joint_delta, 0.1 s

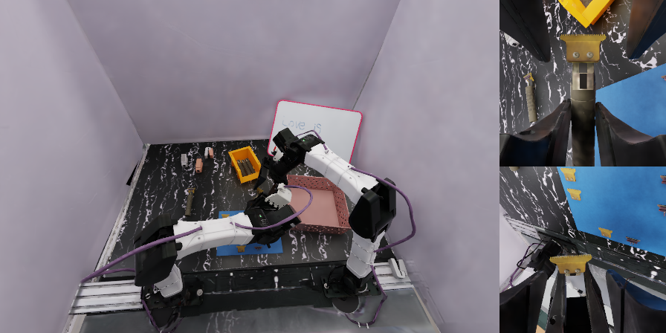R joints 31 108 103 -66 -29 47, 294 -11 195, 0 55 -83, -19 -82 -54, 59. L joints -71 96 70 -34 -62 -15, 248 28 168, 91 8 -40, -19 -78 -60, 22. Camera -124 68 826, 64 -4 -76, -5 -100 1

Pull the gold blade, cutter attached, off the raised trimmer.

R498507507490470498500 L500500500500500500478
